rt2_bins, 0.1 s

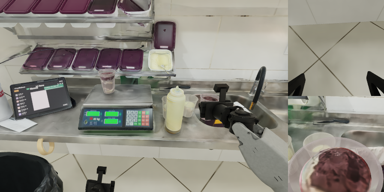R 680 -222 129, 96 4 -29, 5 -100 1, 71. L 586 275 -304, 77 4 -64, -3 -99 -10, 89. Base. Camera 151 59 466, 88 0 -48, 1 -100 0

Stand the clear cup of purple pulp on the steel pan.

0 131 136 140 128 129 133 68 128 128 128 128 128 128 2 128 128 128
